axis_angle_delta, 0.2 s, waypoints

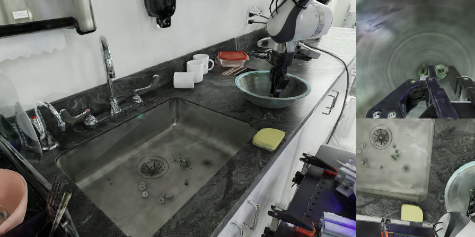R 360 -284 184, 0 0 -100, -57 82 0, 21. Camera 193 590 572, 50 -69 -52, -82 -57 -3

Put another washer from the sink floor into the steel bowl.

position: 1.6 4.7 6.0; rotation: -0.05 0.33 -0.94 0.7; gripper: 4.0
